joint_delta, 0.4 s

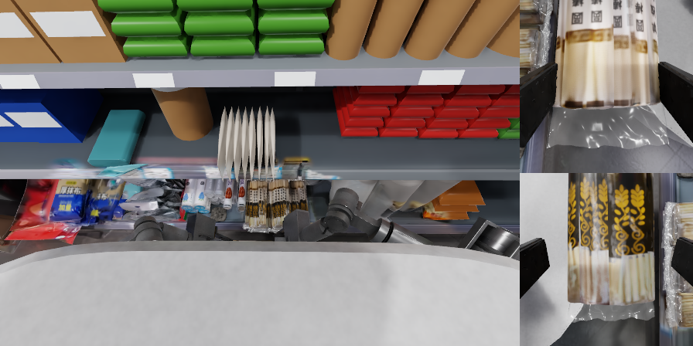R joints 129 -79 -154 -86 52 73 -31, 272 -36 264, 0 42 -91, 100 0 0, 93. L joints -84 -71 146 -106 -27 58 39, 274 139 240, 0 -58 -82, -100 0 0, 68. Torso joints 28. Base. Camera 62 -1 1122, 52 3 -86, 2 -100 -3

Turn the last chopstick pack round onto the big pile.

R463485549521469513454501 L500500500500500500500479 B500500500
